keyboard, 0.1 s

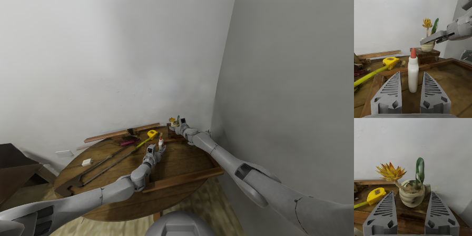R -4 554 725, -29 42 86, 95 0 32, 119. L -140 637 563, 16 34 93, 99 0 -17, 75. Base. Camera 706, 0 54 84, 100 0 0

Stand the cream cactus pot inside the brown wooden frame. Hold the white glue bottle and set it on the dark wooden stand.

R> a1 f1 w4 x1 L> d1 f2 w5
